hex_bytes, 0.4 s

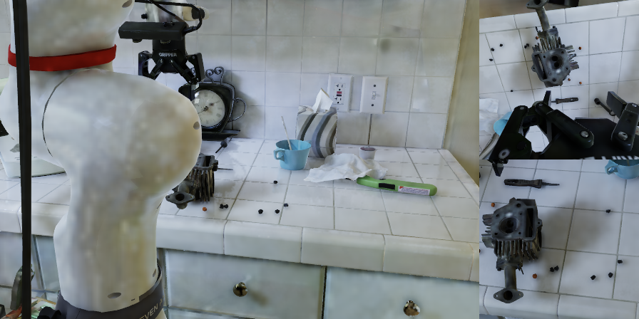R -150 206 981, 3 100 6, -95 1 30, 88. Camera 429, 0 34 94, 100 0 0

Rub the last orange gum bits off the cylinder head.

8007FC7FC800800800006
